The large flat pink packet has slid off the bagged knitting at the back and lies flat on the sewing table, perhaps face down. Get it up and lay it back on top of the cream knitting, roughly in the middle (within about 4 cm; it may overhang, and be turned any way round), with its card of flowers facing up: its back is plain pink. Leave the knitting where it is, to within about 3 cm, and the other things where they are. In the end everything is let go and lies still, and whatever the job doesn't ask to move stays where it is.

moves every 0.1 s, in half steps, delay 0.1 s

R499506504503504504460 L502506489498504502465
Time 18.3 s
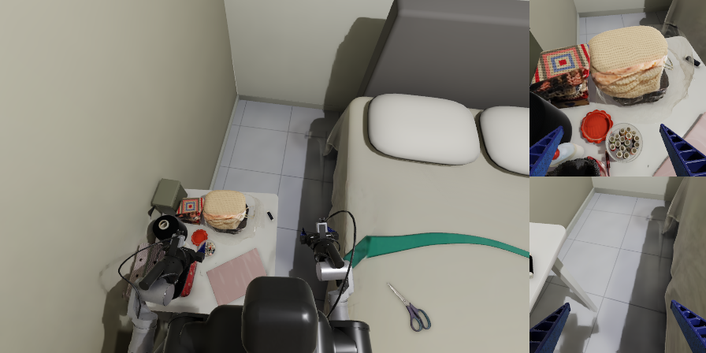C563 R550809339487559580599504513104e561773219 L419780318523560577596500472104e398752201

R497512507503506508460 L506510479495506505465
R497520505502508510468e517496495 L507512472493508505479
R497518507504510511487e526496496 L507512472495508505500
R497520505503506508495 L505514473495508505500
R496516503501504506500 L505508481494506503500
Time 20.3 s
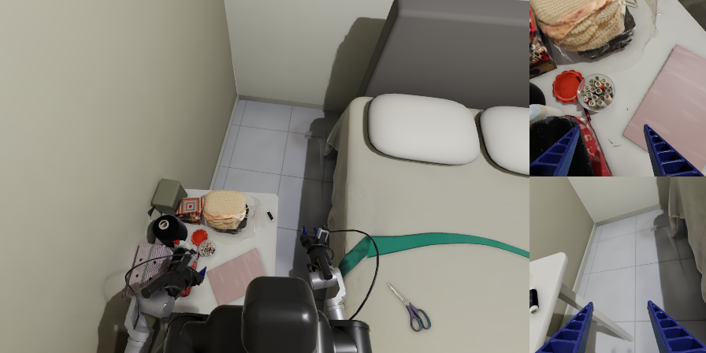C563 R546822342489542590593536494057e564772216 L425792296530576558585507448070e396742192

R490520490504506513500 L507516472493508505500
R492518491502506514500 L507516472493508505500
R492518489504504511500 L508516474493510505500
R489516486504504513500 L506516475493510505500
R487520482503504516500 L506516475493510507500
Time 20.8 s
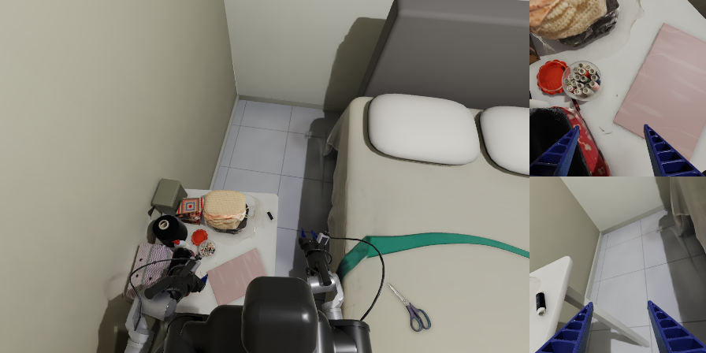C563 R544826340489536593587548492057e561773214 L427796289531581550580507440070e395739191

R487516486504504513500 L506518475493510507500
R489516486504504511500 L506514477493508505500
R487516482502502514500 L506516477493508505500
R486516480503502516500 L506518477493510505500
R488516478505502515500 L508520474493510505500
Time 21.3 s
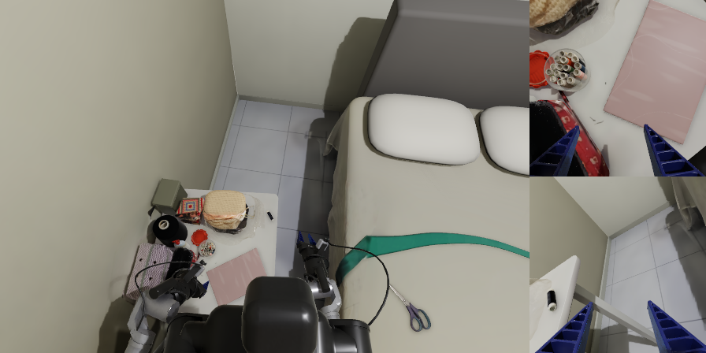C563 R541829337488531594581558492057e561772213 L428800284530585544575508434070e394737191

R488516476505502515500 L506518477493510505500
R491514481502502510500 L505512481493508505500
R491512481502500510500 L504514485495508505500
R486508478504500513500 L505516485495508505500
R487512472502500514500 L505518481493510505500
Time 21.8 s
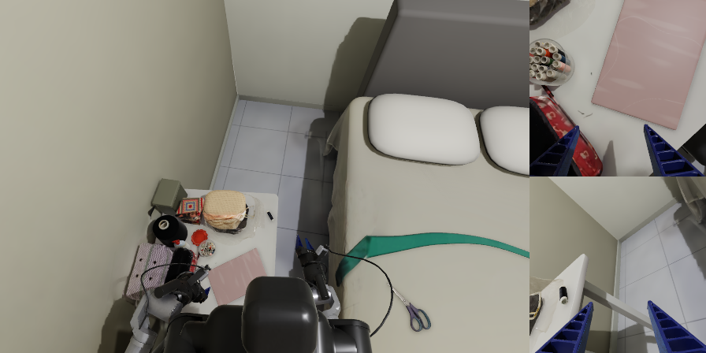C563 R538831332485524596573568494057e562772211 L430804278529589536569507428070e392736192

R485512472503500516500 L505518481493510505500
R490510477502500512500 L502514486495508505500
R490510477502500510500 L502514487495508505500
R490506475504500513500 L502516487493508505500
R487510470502498514500 L504518487493508505500
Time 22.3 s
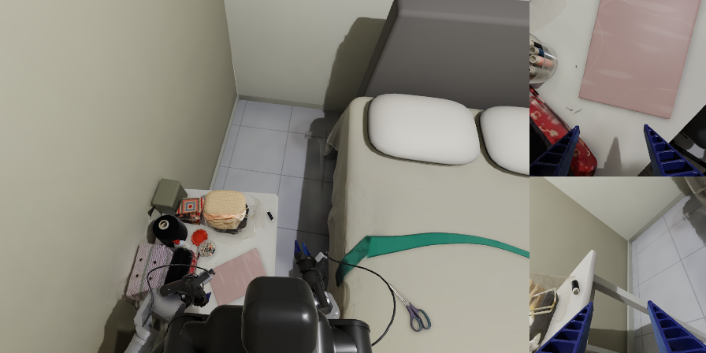C563 R535832327483519597564576496057e563771211 L431808274528592529563506423070e391737194

R487510472502498514500 L502518487493508507500
R487506474502498514500 L502518487493508505500
R489506473502498512500 L502516489495508505500
R489502473502498512500 L501516492495508505500
R489504473500498512500 L501516492495508505500
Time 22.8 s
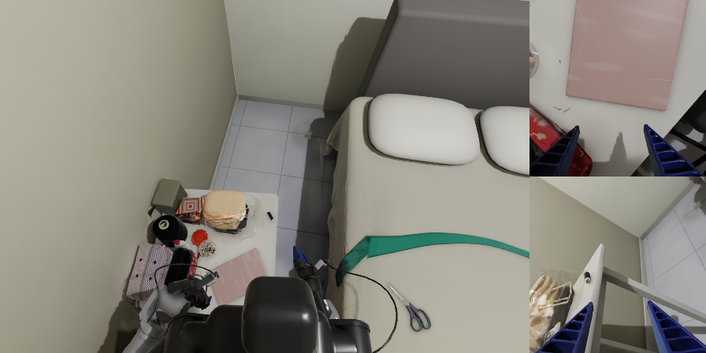C563 R531833319479513597553585500057e565771210 L432813271525594522556504418070e389739199

R491504473500498510500 L499514494495508505500
R492504477502498510500 L501512494494508503500
R492504479502498510500e511500506 L499512496494506503500
R496504487 L499510494496504503500
R492500489501498504500 L499508496498504502500
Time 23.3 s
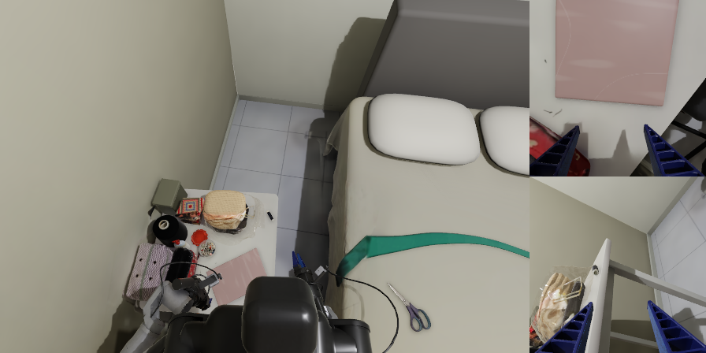C563 R529834314477511597546589501057e566771210 L432815270523596517552503414070e388740202

R494498487501498506500 L500508498496504503500
R496500487501498506500 L498508498497504505500
R498502486501500506500 L498508500
R496500489 L500508498496502503500
R494500489501498504500 L498506498
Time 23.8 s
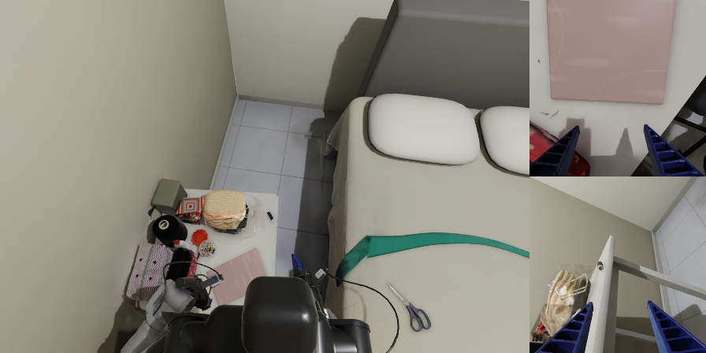C563 R529833311476508597542591503057e567771210 L432817269521597514549502413070e388741204

R494500489501498506500e511498506 L498506500498504502500
R496502490e511498506 L498506498
R493498493501498504500 L498506498498502502500
R494498491 L498506498498502502500
R498500490501498504500 L498506498498504502500
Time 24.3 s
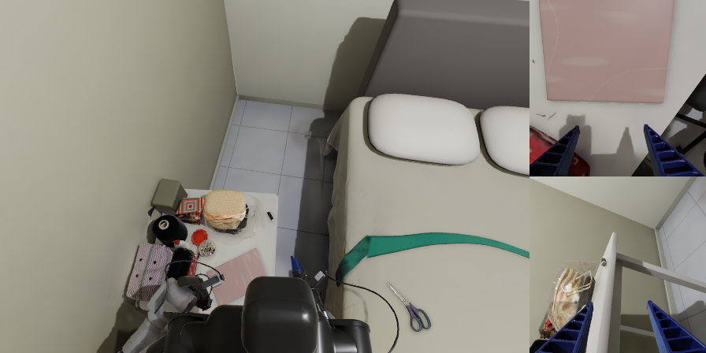C563 R527833309475507596538592504057e568771210 L432819269520597512547501412070e387742206

R498500490 L498506498
R496500490501498504500 L498506498496502503500
R494498491 L498506498
R496502490501498504500 L500506500498502502500
R497500494 L500504500
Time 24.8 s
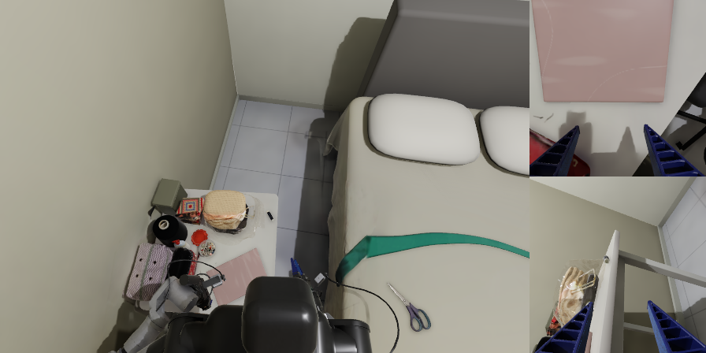C563 R527833306474505596534594504057e568770210 L432820269519598510545500411070e387743208

hold
R496498501
R496498501
R496498501
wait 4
R495500495498498502500 L496512501
R490500492497496507500 L494524503
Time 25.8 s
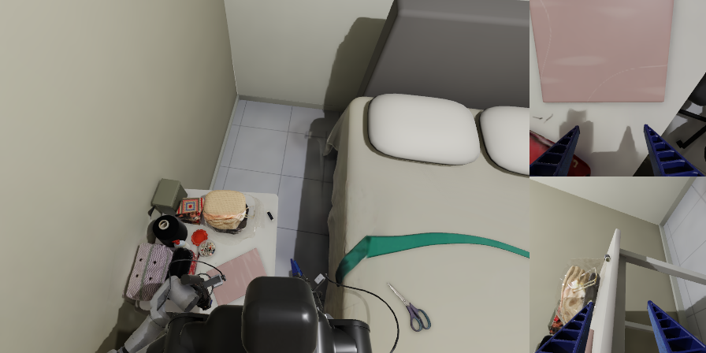C563 R526833306473505596534594505057e568771211 L432820269518598510545500411070e388744208

R490502488497496509500 L496528503
R489502486497496507500 L496528503
R489502486497496507500 L496528503500502498500
R490502488497496507500 L496526503
R487504482497494509500 L498524502
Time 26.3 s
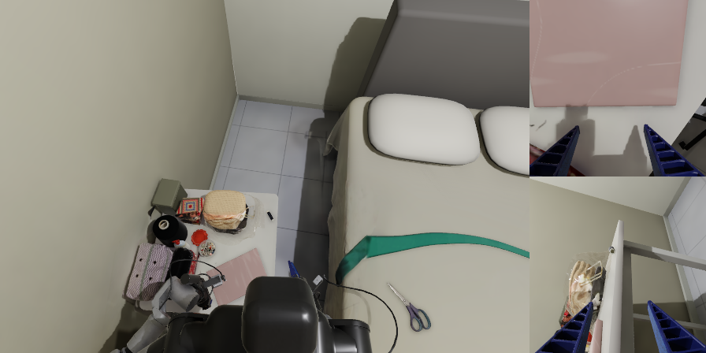C563 R522833303469505595526597504057e568770211 L430828270519598509544500410070e389746208

R484502480498492513500 L500524500
R482502479496492513500 L500524500
R487502484497494509500 L500518500
R487502482497494509500 L505510503
R482504481496492511500 L507506505
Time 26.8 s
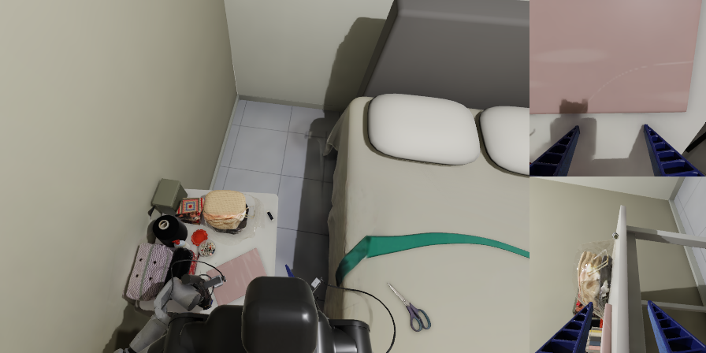C563 R518833299463503593516599503057e569771212 L430833270519598509544500410070e390747208

R480502479496492513500 L509506503
R487502484497494509500 L506508501
R500500500500500500500 L500500500
R500500500500500500500 L500500500
hold
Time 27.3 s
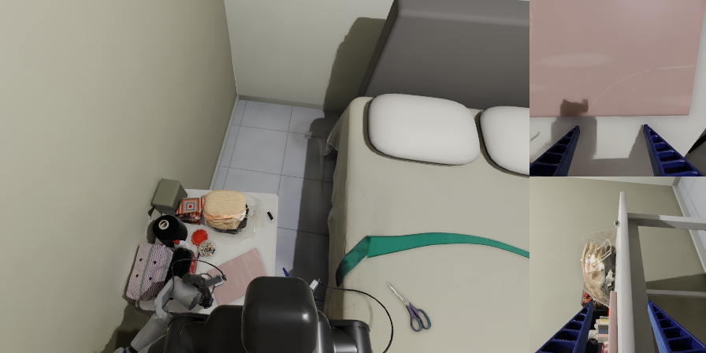C563 R515833296459502591509600502057e568771213 L430833271519598509544500410069e390748209

R500502498
hold
hold
R494500491499498504500 L506498499
R485498484498494511500 L512498498
R483498483498494511500 L521500504500502500500
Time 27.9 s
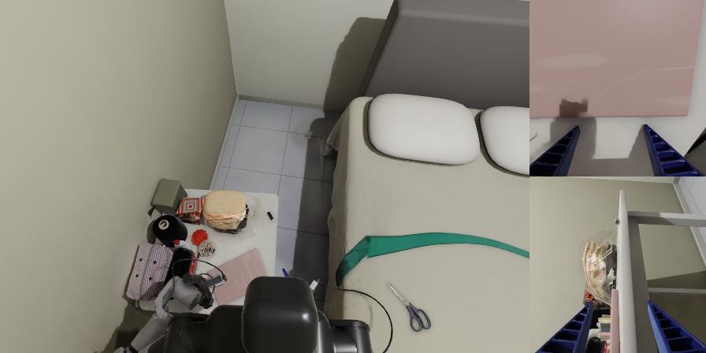C563 R513832294457501590505600501057e568771213 L432833270519598509544500410069e391749210

R485498486497494509500 L524500512
R487498486497496507500 L525498514502502500500
R495500493 L523500514500504500500
L527500514
L525500516500504500500
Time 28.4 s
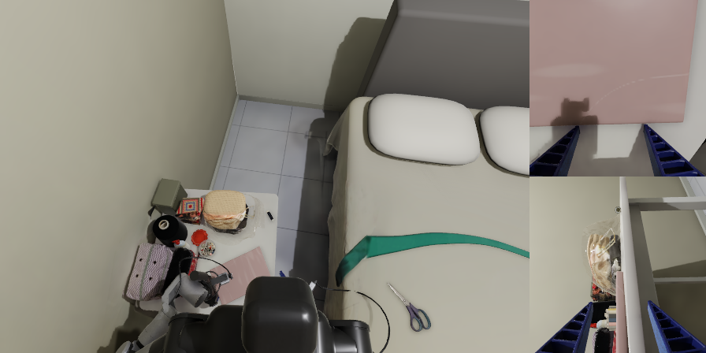C563 R511832292454500589500600500057e568771213 L438833274519598508542500409069e393753214

L524500512
L516500509
L518500509500502500500
L522502510500504502500
L524500512
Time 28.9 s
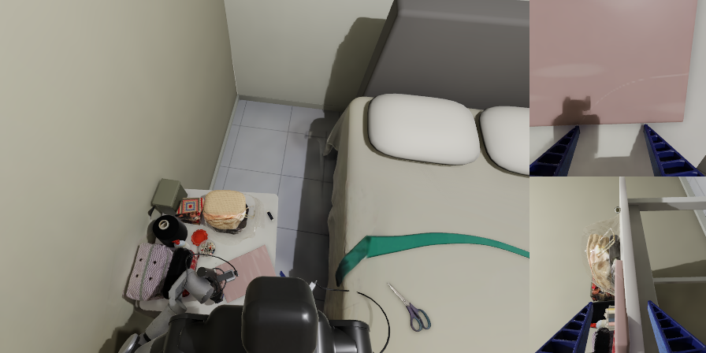C563 R511832292454500589500600500057e568771213 L444833276519598508539500408069e396757218

L522500510500504500500
L518500509
L516502509
L516502507
L516500507500502500500
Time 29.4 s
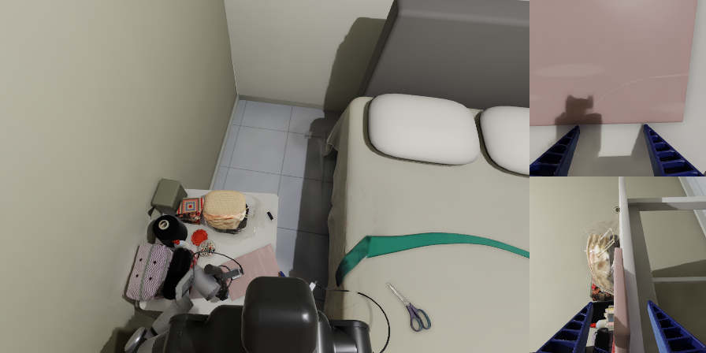C563 R511832291454500589500600500057e568771213 L449833279519598508538500407069e399760222

Re508500509 L513500506
Re508500509 L511500506
L511502504500502500500
L509502507
R502500502 L507500505
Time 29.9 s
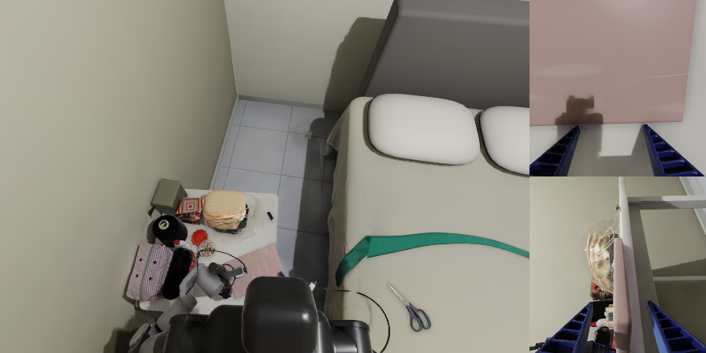C563 R510832291454500589500600500057e568771214 L452833280520598507536500407069e401762225

L507500505
L507500503
L505500503500502500500
L507502503
L509502503
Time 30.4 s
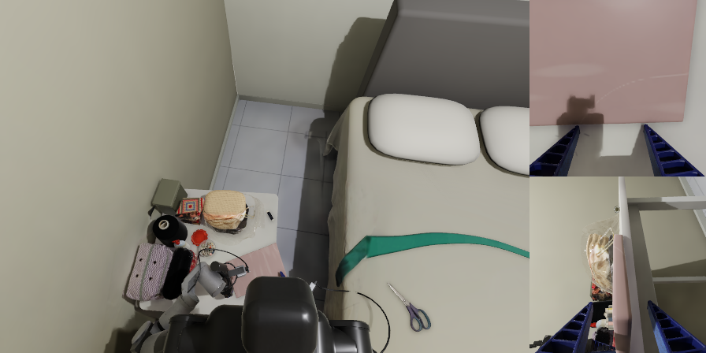C563 R511832291454500589500600500057e569771214 L453832281520598507535500406069e402763226

L509500503
L507500503e496498515
L507500503500502500500e495496515
L507500505
L509502505
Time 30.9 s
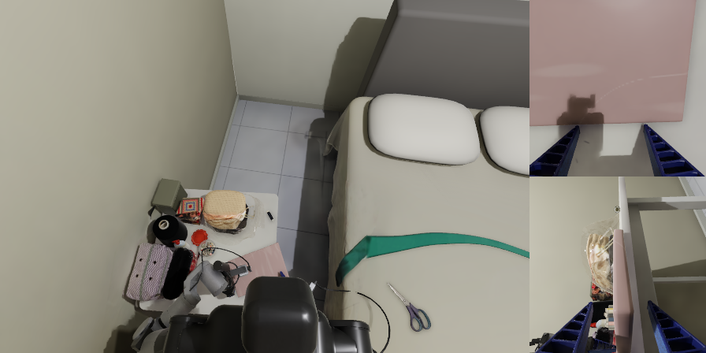C563 R511832291454500589500600500057e569771214 L456832282520598507534500406069e402763229

L506502501
hold
hold
hold
R505500503496494499474 L494492501
R509500505491488497474 L490486502
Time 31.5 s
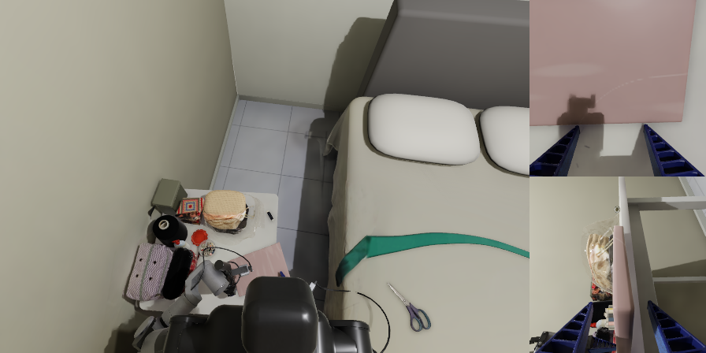C563 R511832291453502588501600498045e571770214 L456832282520598507534499406069e402763230

R511498506491486495486 L490484502
R505496505493488497500 L492486501
R500496502498494498468 L494488499
R498500498500498500469 L494488499
R498502498498500500484 L494490499e481486509
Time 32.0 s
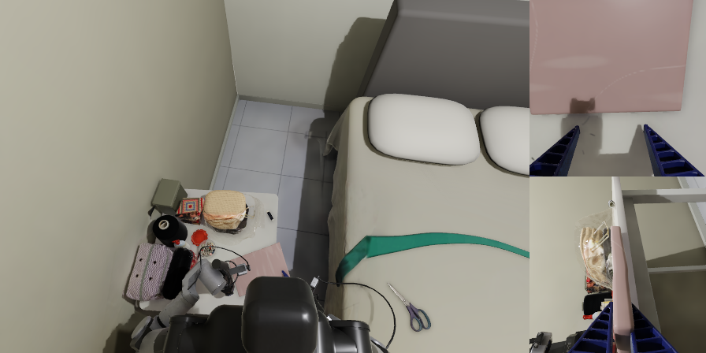C563 R513832292446507584503600494012e578768215 L454829282520598507534500406069e400762230

R498502498498500500488 L492490499e480484512
R500502498500500500488 L494490503
R502504498500500498488 L498490502
L498492502
L496492501
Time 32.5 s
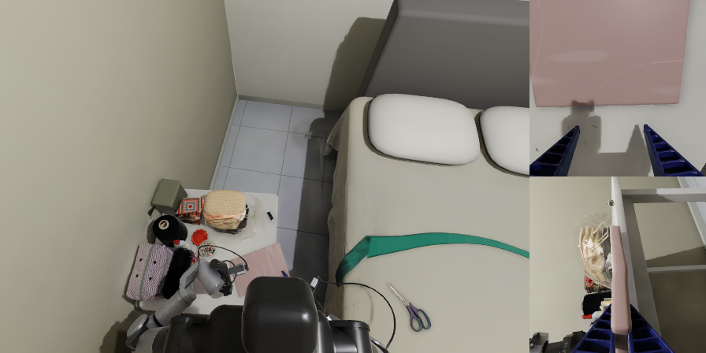C563 R512832292446507584503600494012e578768215 L453827282520598507534500406069e397759231

L496492501
L496490501e484486511
L496490499e482484511
L496490503
L498492500
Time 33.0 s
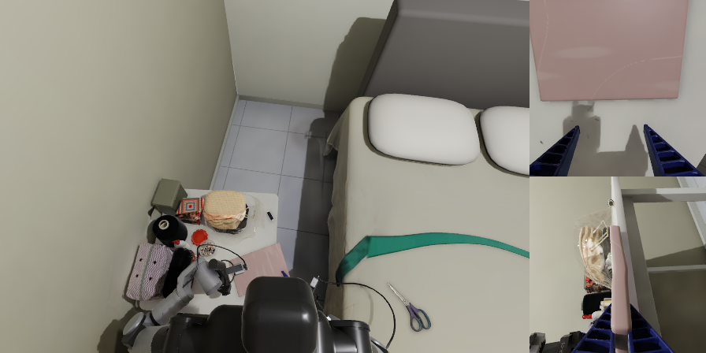C563 R513832292446507584504600494012e578768215 L452825282520598507534499406069e395757233

L494490503
L496492501
hold
Le493492505
Le493492505
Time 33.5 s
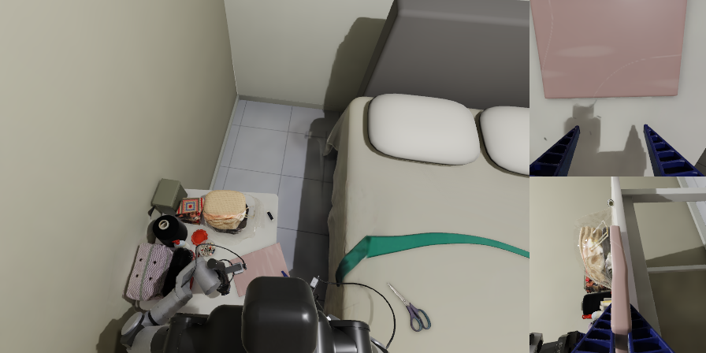C563 R512832292446507584504600494012e579768215 L451824282520598507534500406069e394756233

hold
hold
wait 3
R500488502 L492492503
R499476504 L485484507502498498500
R499466506 L479480510
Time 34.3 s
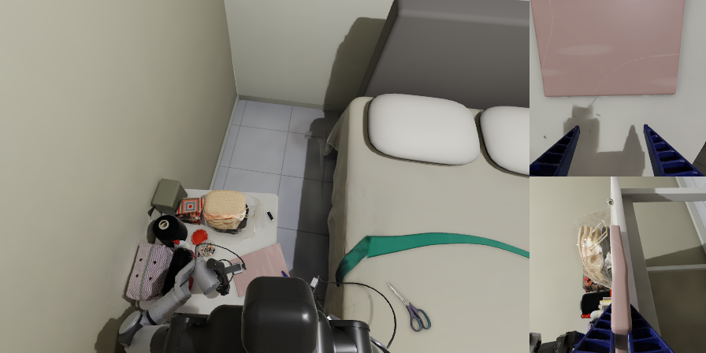C563 R513831292446508584505600493012e580767214 L450822283521598507534499406069e393755233

R499464506 L481480505502496498500
R499466506 L481480507
R497466509 L481480507502496498500
R499464508 L481480509
R499468506 L483484507502498498500e484478499
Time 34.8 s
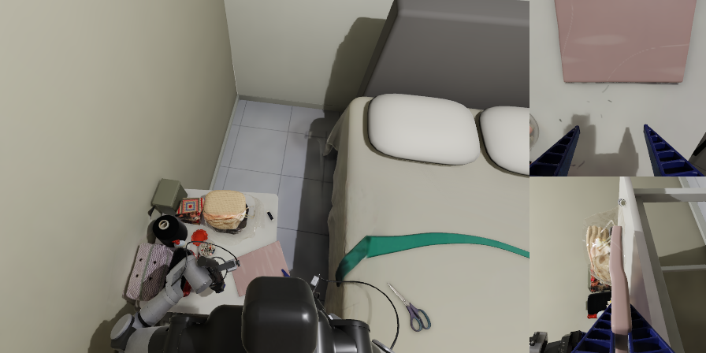C563 R512823293446508584505600493012e585764211 L445817285523597509537500407069e388750232

R497470507499500506490 L483484507502496498500e483478497
R497468507498498511490 L479482506
R497466509498498511490 L479482508502496498500
R493468509498498511490 L477482510
R493466509498496511490 L477482508502496498500
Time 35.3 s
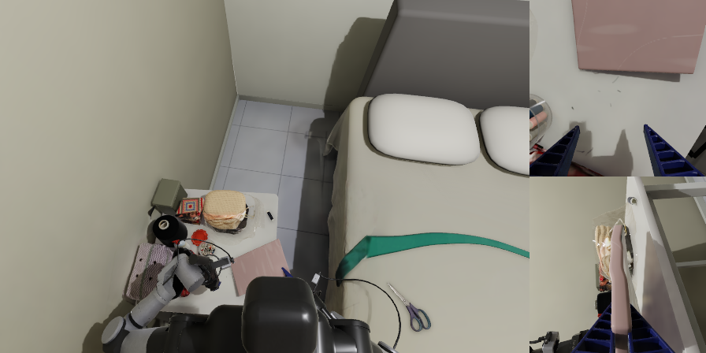C563 R512816294444507583499600491012e589761210 L441812287525596511539500408069e384745231

R493466509498496511490 L477482510
R493464509498496511490 L477482508502496498500
R493472505499498508490 L483486507
R493474507499498508490 L481490505500496500500
R493472509498498511490 L479486508502496498500
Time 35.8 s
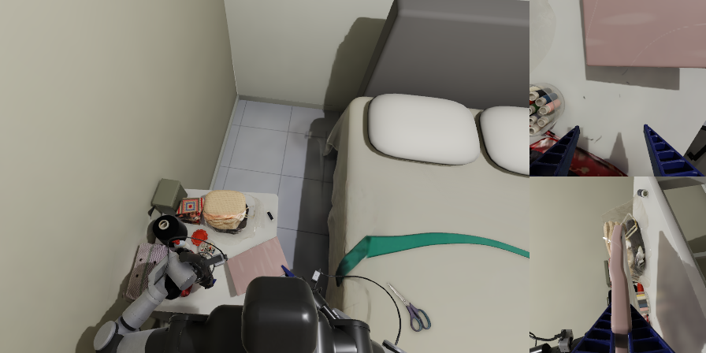C563 R511810295441505581493599488012e593759211 L436807289527596513542500409069e382741228

R492470510498496511490 L473484511
R492470510498496511490 L473486509500496498500
R492468510498496511490 L473486511502494498500
R491468508498496513490 L473486511502494498500
R491470508498496513490 L475484508
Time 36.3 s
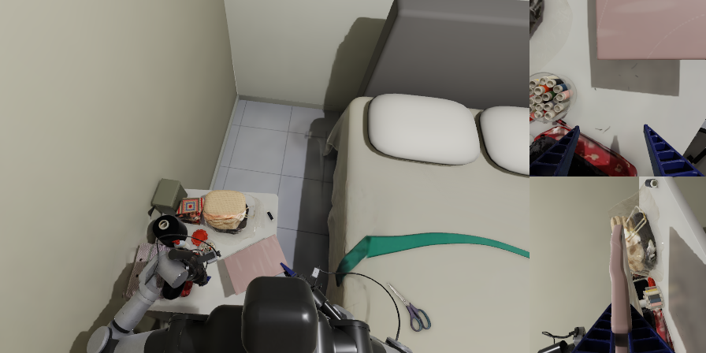C563 R510804297438503579485598484012e595757213 L431803291529595515544500410069e380738226

R493476507497498509490 L479488508500496500500
R492476510497498509490 L479490508502496498500
R492474510498498511490 L475490506
R490472510498496511490 L471488509502496498500
R489474508498496511490 L473488511502494498500
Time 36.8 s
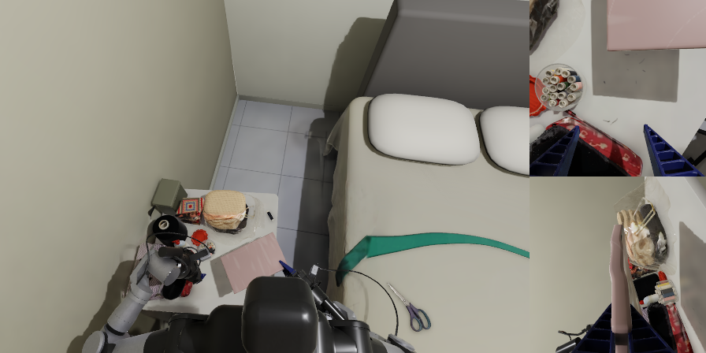C563 R508799298436501577479596481012e597756216 L426799293531594517546501411069e379735224

R490474510498496511490 L473488511
R490474510498496511490 L473486511500496498500
R490472510498496511490 L471486509500496498500
R491478508497498509490 L477492506
R491482508499498508490 L481494505500496500500
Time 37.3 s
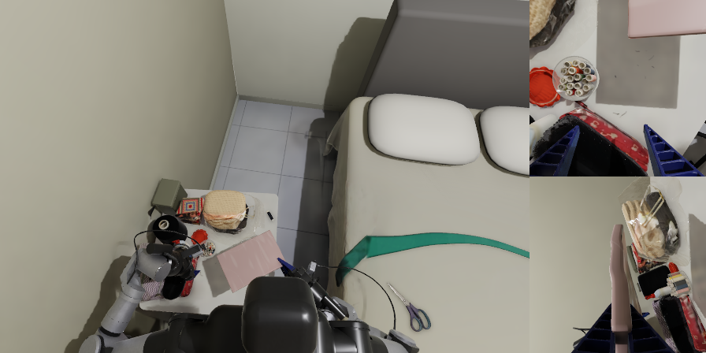C563 R506794300434499575473593477012e598756219 L420796296532593518549500413069e378733223

R491482508499498508490 L480494503
R491482508499498508490 L480494503500496498500
R491484506497498509490 L483494505
R491484506499498506490 L483496505
R493484505499498506490 L485496505502498500500
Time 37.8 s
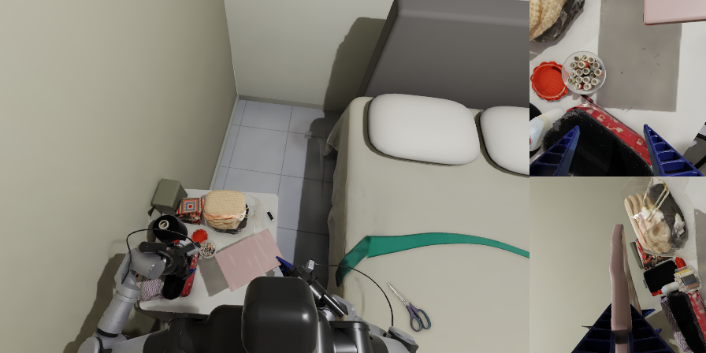C563 R504792301432497574469592475012e599756221 L416794297533592519551500414069e378732223

R493486505499498506490 L487494504
R493488505 L488496502
R495488505499498506490 L488498502500498498500
R495486505499498506490 L488498502
R495488505 L488498502
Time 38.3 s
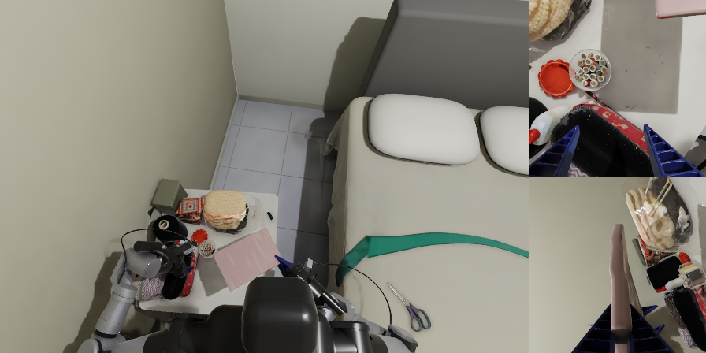C563 R503791302431496573466590473012e599756222 L414793299534592521551501414069e378732222

R495488505499500506490 L488498502
R495488507499500506490 L489496504500498500500
R493486505501498506490 L490496504
R493486505499498506490 L490496502
R495488505 L488496502500498500500
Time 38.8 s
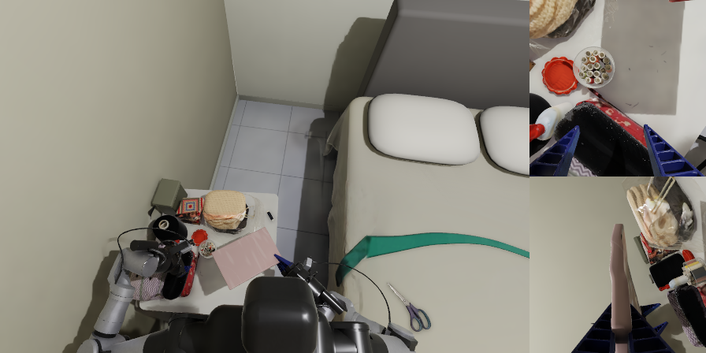C563 R502789303431495572464589472012e599756223 L412792299534592521552500415069e378732222

R495488505499500506490 L489496504
R495488505 L490498502500498498500
R494490503 L492498501
R496490503 L496500499
R496490503
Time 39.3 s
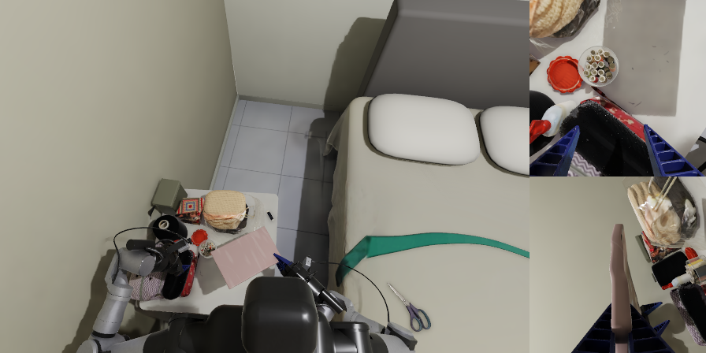C563 R502788303431494572463588471012e598756224 L410791300535591522553500415069e378731222

R498492502
R498494502
R498494502
R498496500
hold
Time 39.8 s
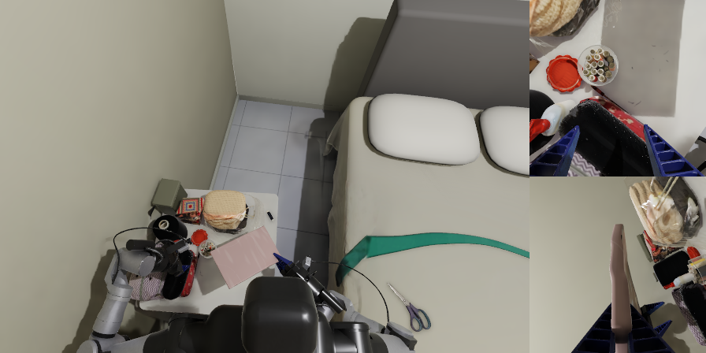C563 R501787303431493572462588472012e598756224 L410791300535591522553500415069e378731222

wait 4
R500500500477496522490
R500500500455494546490
R502504500441494559490
R502504500433492569490
R500504498431492573490
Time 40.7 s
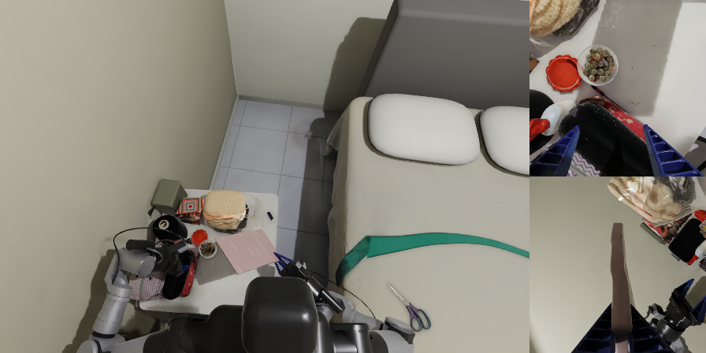C563 R501787304431493572436551443012e598756228 L410791300535591522553500415069e378731222

R500506498429492571490
R498504498427492572490
R500500498430492573490
R500500498438492566490
R500502498445494558490
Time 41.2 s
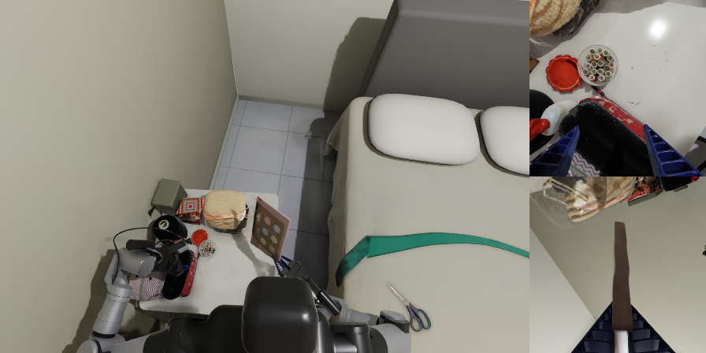C563 R501787304431493572441450437012e598755235 L410791300535591522553500415069e378731222

R492494524461484533490
R482490548478474512490
R472486562485478507490
R459494556485484505490
R454494551485486505490
